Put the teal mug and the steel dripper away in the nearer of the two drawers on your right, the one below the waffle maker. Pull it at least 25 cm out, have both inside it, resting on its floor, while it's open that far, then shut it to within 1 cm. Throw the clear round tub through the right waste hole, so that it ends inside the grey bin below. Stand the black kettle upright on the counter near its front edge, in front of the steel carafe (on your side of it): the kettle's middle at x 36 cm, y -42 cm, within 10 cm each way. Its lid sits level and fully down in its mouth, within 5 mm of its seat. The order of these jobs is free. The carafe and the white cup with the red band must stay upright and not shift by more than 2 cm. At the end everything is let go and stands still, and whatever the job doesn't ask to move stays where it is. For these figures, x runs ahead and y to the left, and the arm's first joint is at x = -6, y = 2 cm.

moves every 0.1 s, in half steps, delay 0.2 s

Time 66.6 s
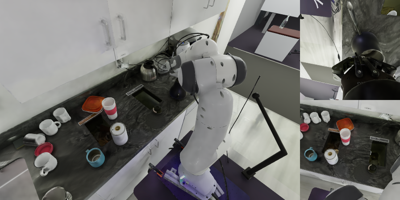C547 R569683460522598503425514565006e550573348

R500494500
R500496500
R499496498
R499494498500498500529
R499492498500498500529
R495470497500500500527
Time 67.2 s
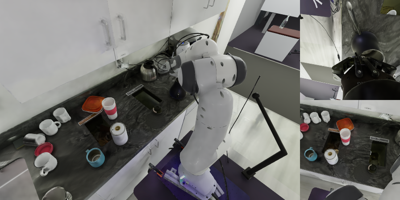C547 R568683461521598504426514565006e550573348

R491448492498500501518
R484428488498500499509
R481416483
R463428467492498500500
R447444453490496503500
